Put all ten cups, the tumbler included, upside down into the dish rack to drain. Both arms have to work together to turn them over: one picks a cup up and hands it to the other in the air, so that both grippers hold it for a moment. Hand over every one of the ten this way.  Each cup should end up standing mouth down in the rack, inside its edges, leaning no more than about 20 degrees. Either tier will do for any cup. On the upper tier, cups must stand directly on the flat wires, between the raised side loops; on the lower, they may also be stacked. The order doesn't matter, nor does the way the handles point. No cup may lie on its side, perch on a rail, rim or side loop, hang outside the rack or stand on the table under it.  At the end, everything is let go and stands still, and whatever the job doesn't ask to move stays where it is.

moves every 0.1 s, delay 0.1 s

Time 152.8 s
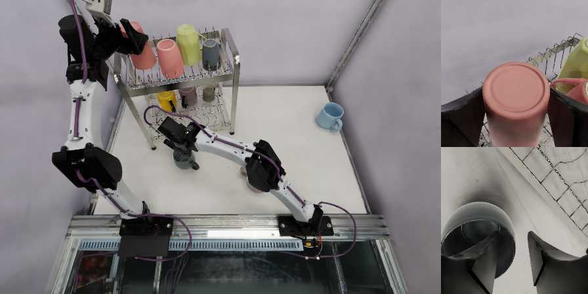C561 R455697359467581548554475580037 L426601413541499591591498459068

R501496499 L505511503
R499493499 L504509502
R499493499 L502503501
R499493499
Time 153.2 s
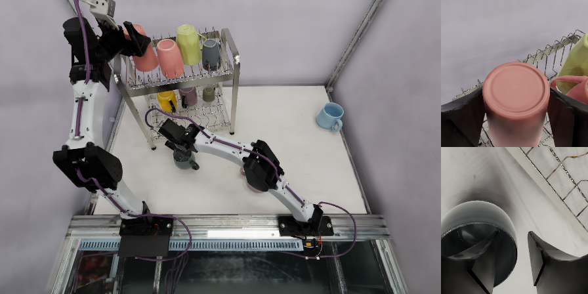C561 R456699359468582547553474581037 L427603414541500591591497459068

R499493500
R499493499
R499493500
R499493500
R499493500
R499493500
R500494500
R500494500
R500494500
R500494500
R500495500
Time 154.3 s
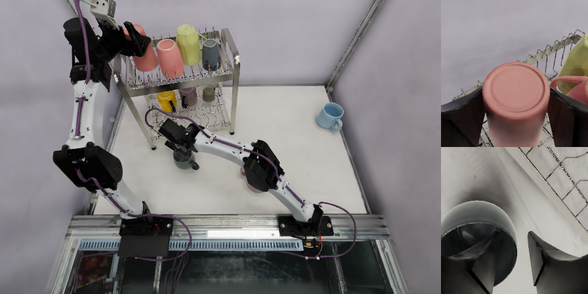C561 R456699359468582547554474580037 L427603414541500591591498459068

R500498500
hold
hold
hold
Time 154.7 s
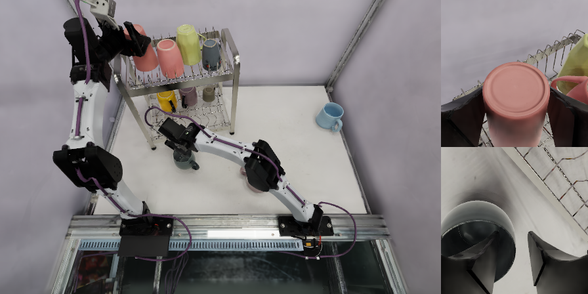C561 R456697359467581548554474580037 L427603414541500591591498459068

hold
R501501500500500500463 L500501500500500500523
R501501501500500500463 L500501500500500500523
R501501500500500500476 L500500500500500500522
R498500500500500501495
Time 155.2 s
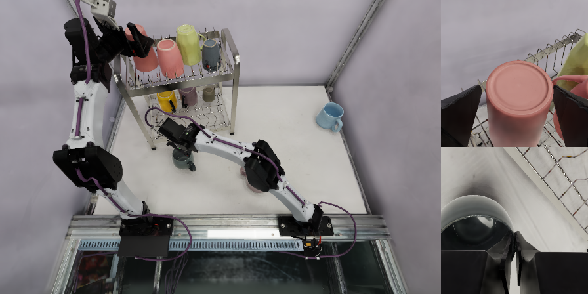C561 R456698359468582548554474580005 L427604414541501591591497459090

R498500500500500501495 L501498499
R498500500500500501495 L501498499
L501498499
R498494500 L500494498
R499488500 L499491497
R502473497500502503495 L495486489
R506457494499505506495 L491480481
R519447483499514516495 L486478467
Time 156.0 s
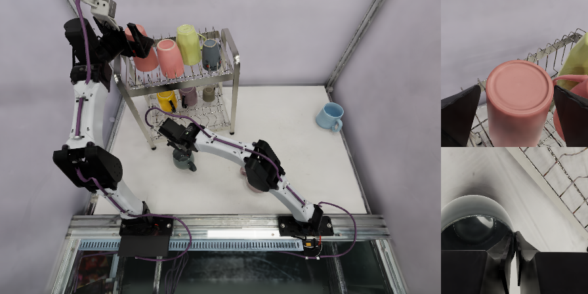C561 R457698358469583547553474580005 L427604413541501591591497459090

R530436474500523526495 L483477455502499500500
R541434466500532537495 L488481442503498500500
R539434469501538545495 L497492436502498499500
R530441476501541551495 L510499433503497498500
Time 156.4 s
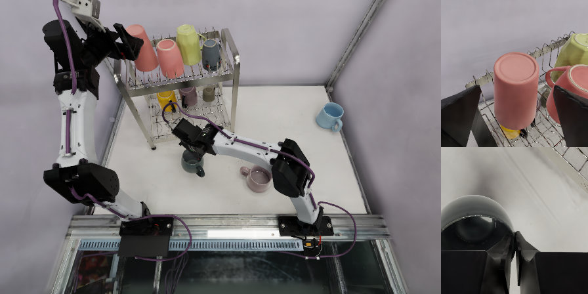C561 R473686348468581550571485569005 L423597399537498593593499463090

R526450482500541553495 L516500433505495497500
R525455491498541554495 L518500433506493496500
R525455497497540555495 L520497434507492496500
R525451507497538557495 L521500441505494492500
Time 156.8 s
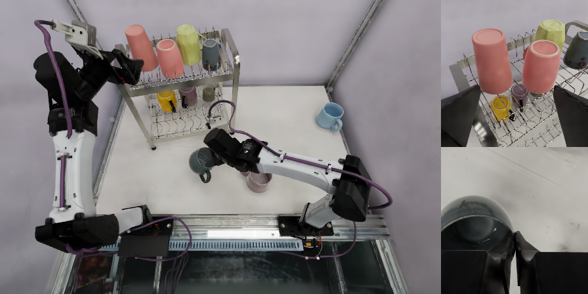C561 R489675338459566563590519539005 L429596374534492594594501466090

R524447514497537558495 L521507449501496488500
R525445525497535560495 L526525467491504478500
R526445532497534561495 L532539482482512471500
R525447536498530560495 L538551493473520464470
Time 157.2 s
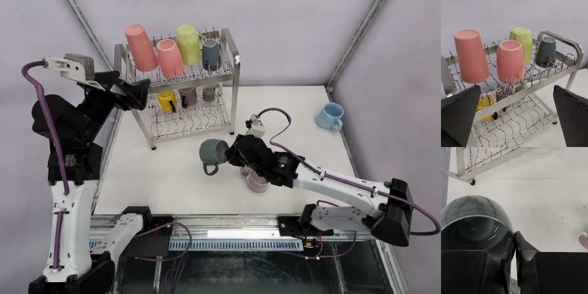C561 R501665338455549575580560508005 L439594353535481592593494464090

R523447536498526559495 L544557497468525461470
R513451531500519551495 L551552492467528459478
R504455524502512543495 L556544485467531458500
R494462515503505531495 L558539482466531459500
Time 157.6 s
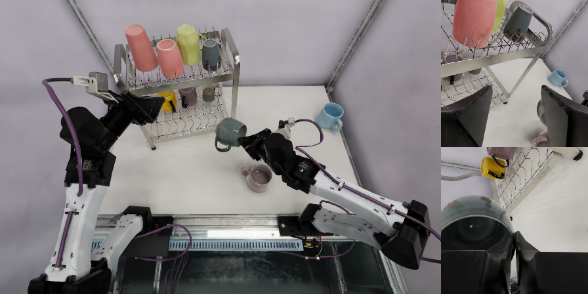C561 R513657347462533587542589485005 L452614350551495586571447455060

R489469510504501522495 L557538481464530460500
R489473508504500515495 L557536480462529463500
R490476507504500512495 L555536480460529464500
R491478507504500511495 L552533481459527467500
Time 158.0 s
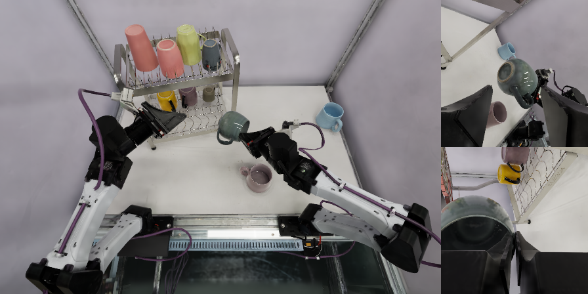C561 R512655348460529587533593484005 L466626345569500572539416462060

R491478507504500510495 L550535484458526470500
R491479507505500509495 L539525487466521477500
R493482506504500507495 L529514489474516482500
R494485505504500505495 L515502493485509488500
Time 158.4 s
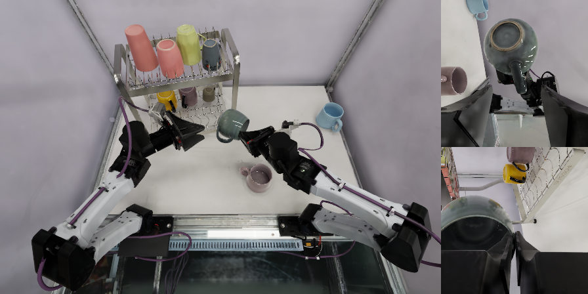C561 R511653349459526587528595485005 L482641340584506553509400498060

R497487503503500504495 L508493495494506492500
R498488503503500503495 L505496498496504495500
R499491502 L504501499497503498500
R500494501 L504503499497503499500
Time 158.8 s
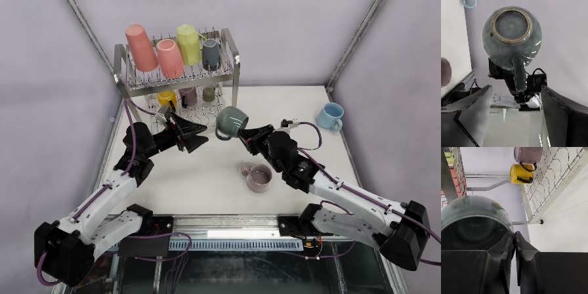C561 R510650349458523588525596487005 L483638339586502551502400501060

R500497500 L504505499497503499500
L503505500497503500500
L502505500498502500500
L501503499
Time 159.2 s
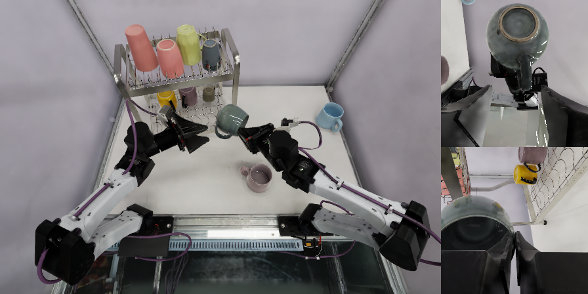C561 R510649350458522588524596488005 L484639339587502549501400503060

hold
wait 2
L501497504498500504500
L502494507496499508500
L509488509493502513500
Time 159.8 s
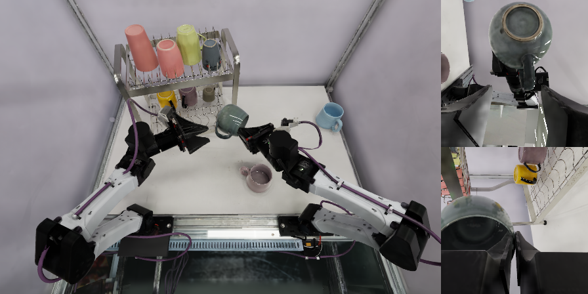C561 R510649350458522588524596488005 L484639339587504549502400505060

L515482508492505516500
L524489506493505514500
L526501502494504512500
L520511500495501509500
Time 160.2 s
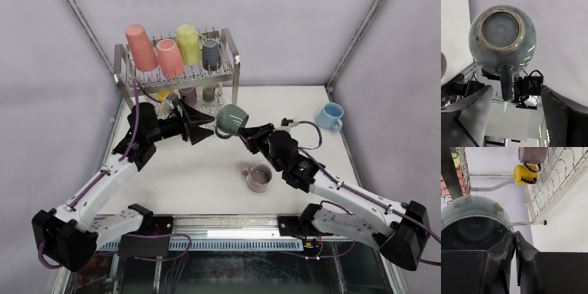C561 R510649350458522588524596488005 L490632341589514543512401508060

L516510503497498506500
L513502507500496504500
L513497507502496502500
L512494508502496501500
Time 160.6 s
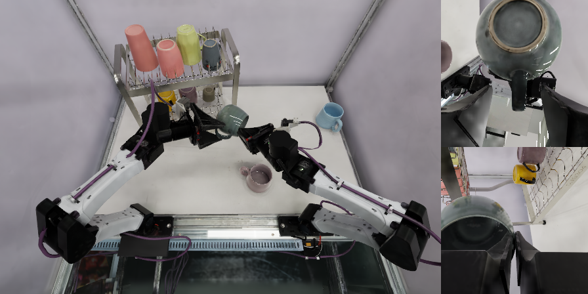C561 R510649350458522588524596487005 L496637340590522539518402513060

L510492508503496501500
L509489509503496500500
L507487508504496499500
L505488506502497498500
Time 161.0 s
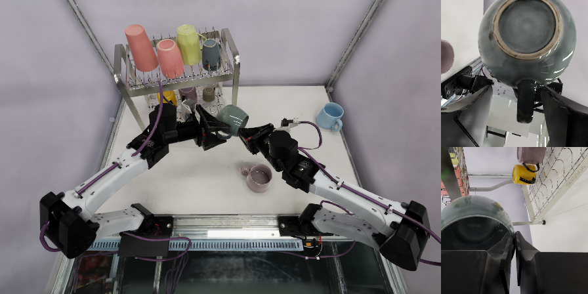C561 R510649350458522588524596487005 L500639340589524538520403514060

L503490503501499496500
L502491503501499496500
L501492503501499497500
L501496503
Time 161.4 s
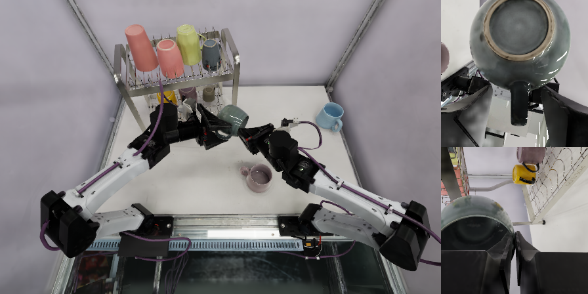C561 R510649350458522588524596487005 L501638340589522539518403514060

L500498502500499499460
L500499502500499500460
L500499502500499500460
R498499499 L500500504500498500478
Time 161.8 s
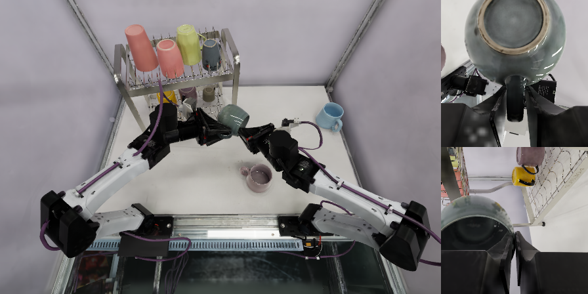C561 R511650350459523588524596487005 L501637339590520538516402514019

R498499499 L500500504500498500484
L500500504500498500484
L500500503500499500484
L500500503
L500500503
L500500503
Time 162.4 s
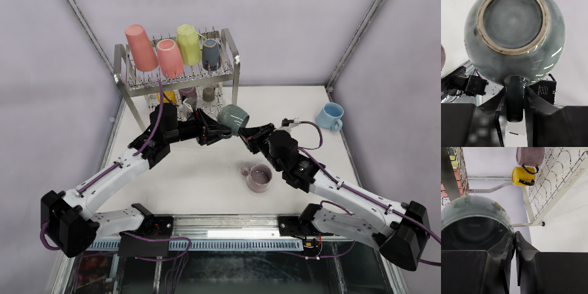C561 R511650350459523588525596487005 L501637340590520538516402514017

L499500502
L499500502
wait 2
R499499500500499500525
R499499500500499500525
R499499500500499500522
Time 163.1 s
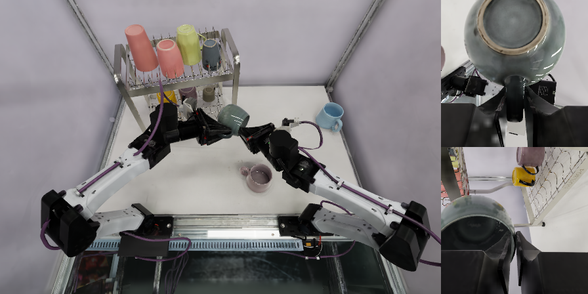C561 R510648350458521589523597488028 L501638340590521539516403515017

R501506499 L499497498
R500506499 L499496498
R500506499 L499497498
R500506498 L499497498
R502505497 L499497498
R504505496 L500497498
R515501489 L499497499
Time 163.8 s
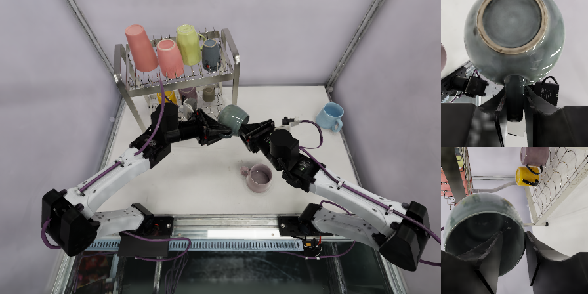C561 R510648350458521588523597488030 L501638340590521539516403515017

R526499482 L500497499
R538499477498501495500 L495503501508499503490
R544503475497501492500 L491511504514497507490
R541522479493499478508 L482524508526494515490
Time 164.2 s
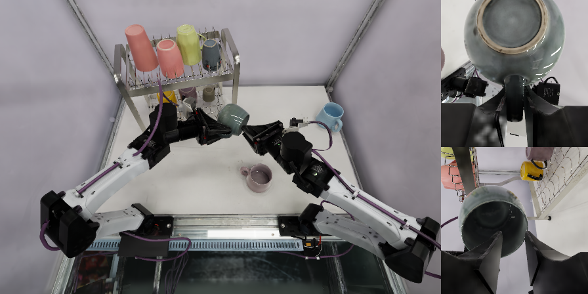C561 R516641344455516588520598492030 L501637340589521540517402512017

R533552483486497461508 L475527508537492519490
R525572487481493447506 L469524511546491523490
R523586486478490439500 L467521514551491526490
R527590485477487435500 L467517519554491529490
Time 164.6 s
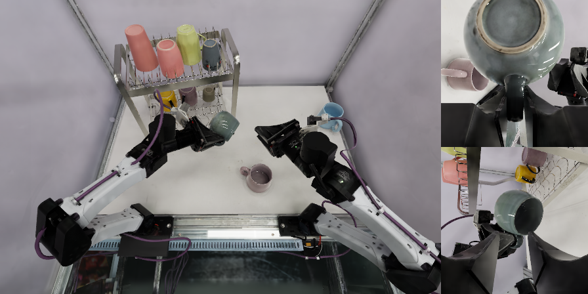C561 R525641339457529585545589493037 L492653341579529554543411485017

R531588482477485435500 L468516522555491531490
R535582479477481436500 L468515523554491533490
R538578477477479438500 L468512523553490535490
R541574475477476439500 L471508522550491535490
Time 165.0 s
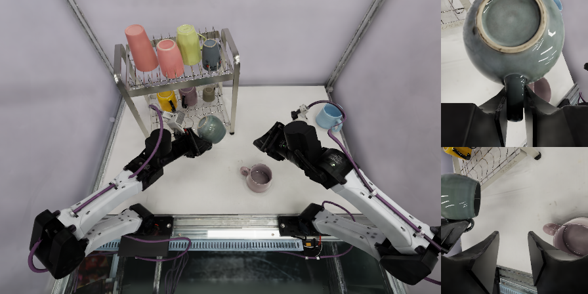C561 R528656338465558574581559492037 L481665345565530570569440461016

R542569473476474441500 L473504522548491535490
R543564473476473444500 L478494521540492527490
R544558473476473447500 L483486519533493520490
R541546476479477456500 L493476515524495509490
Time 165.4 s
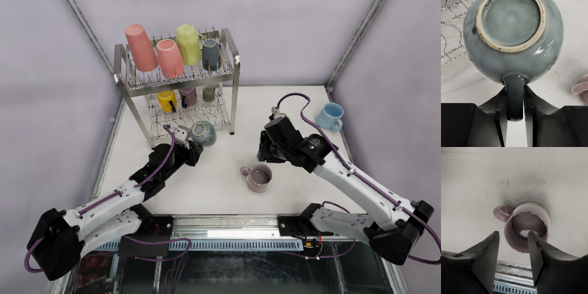C561 R534673334483583553599513511037 L472676348550527583587490451016

R538535479483482463500 L500472511518498501490
R534522483488489473500 L504474508513500497487
R530515485492494479500 L506478505510501495486
R527511487494497483500 L506481504508501494486
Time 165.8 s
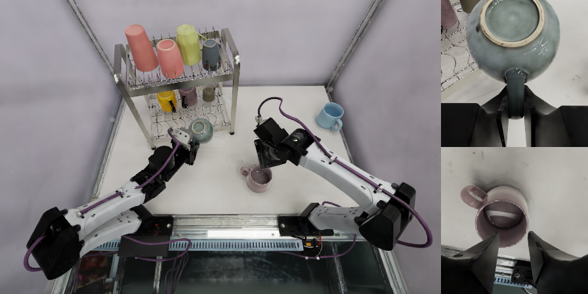C561 R537679331492590543597496525037 L470674351546522586588501453014

R525510488494499484500 L507482503507501493490
R524510488494500485500 L507483503506501493490
R524510488494500485500 L506485502505501494490
R522510488494500487500 L505488502504501495490
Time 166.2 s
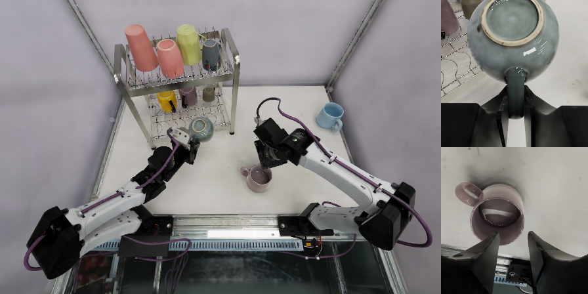C561 R539680331495590543596493527037 L471672351547518587588501452014

R518508490495500489500 L503491501503501497490
R513506491496501493500 L502495500
R509505493497501495500
R504503496 L501502499
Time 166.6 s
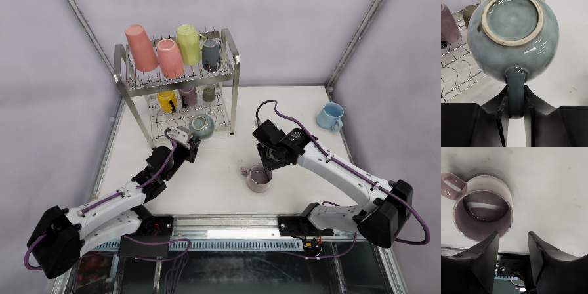C561 R543681329504592540595485527037 L471669352547513587588500452014

R502503497 L500502499
R500503499 L500502499
R499502499
R499502500
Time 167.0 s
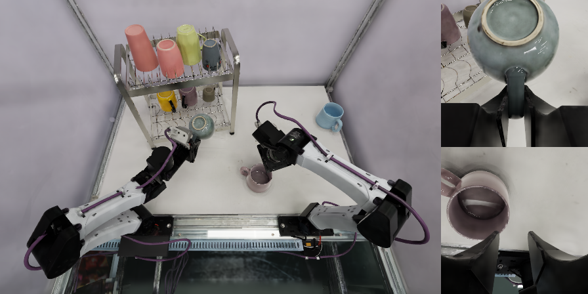C561 R544681328505592539595483527037 L471669352547513587588500452014

R499502500
hold
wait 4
R498500501
hold
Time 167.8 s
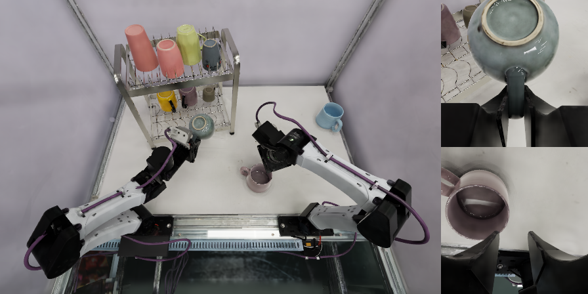C561 R544682328505592538595483527037 L471669352547513587588500452014

hold
hold
hold
hold
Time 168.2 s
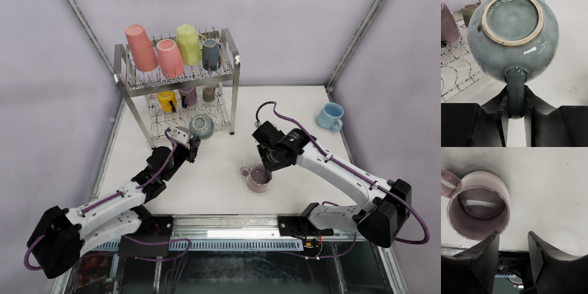C561 R544682328505592539595484527037 L471670352547513587588500452014

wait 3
R499504499 L502500506501499499490
R498509498 L503501512501497499490
R497520499 L507503530503494498490
R496529501 L511502545506491497490
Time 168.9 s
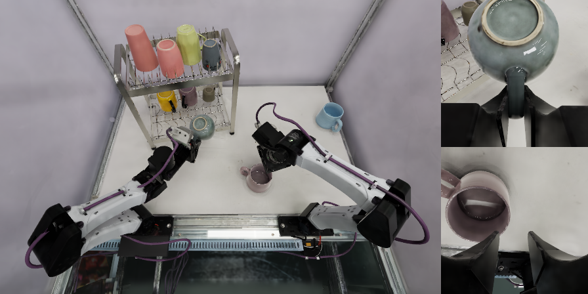C561 R544684328506592538595483527037 L472673353547517587588501452014

R497535507 L513494559511488495490
R497537512 L514479569516485492490
R496528514503499503500 L513464576521483489490
R496519514503499504500 L512458578523482489490
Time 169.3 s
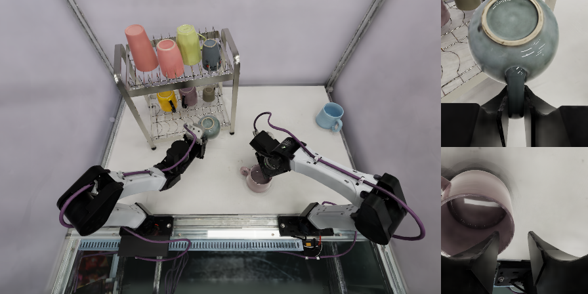C561 R544695327507593536595482527037 L477685365541522589591503458014

R495507512504498503500 L508465573518483491490
R495501510503498502500 L503477568511484495490
R497499506502498501500 L498491556501486498490
R499499504 L495502548493487501490
